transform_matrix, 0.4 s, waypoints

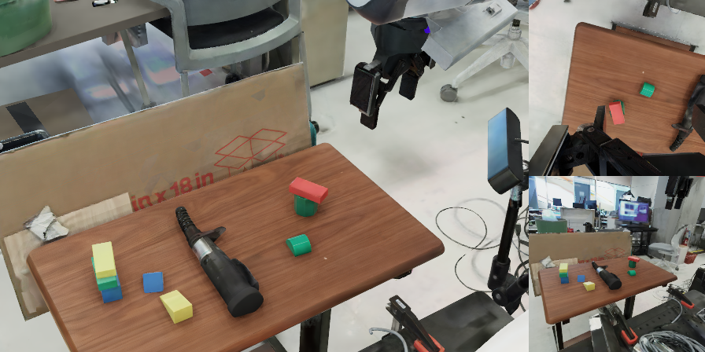R 442 -123 309, 11 -4 -99, -30 95 -7, 76. Camera -187 406 839, 69 -38 -62, -48 -88 0
matrix: -0.947 -0.302 0.114 0.442 -0.308 0.951 -0.041 -0.123 -0.096 -0.074 -0.993 0.309; gripper: 0.076

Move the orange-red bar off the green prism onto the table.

matrix: -0.906 -0.420 0.049 0.551 -0.420 0.907 -0.005 -0.120 -0.042 -0.025 -0.999 0.201; gripper: 0.062
